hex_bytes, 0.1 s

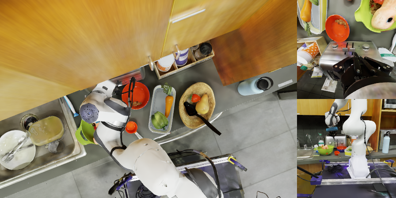R -183 1271 109, 6 93 36, -96 16 -23, 0. Camera 1446, 0 100 4, 100 0 0

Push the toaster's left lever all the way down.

800800800800800800FFE
